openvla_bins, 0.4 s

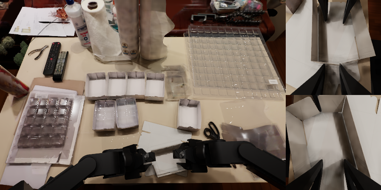R 136 232 577, -52 37 77, 0 -90 44, 39. L 19 241 571, 69 23 69, 14 89 -44, 26. Camera 635, 1 -45 -90

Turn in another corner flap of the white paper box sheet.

128 128 128 128 128 128 102 121 127 123 128 128 128 65
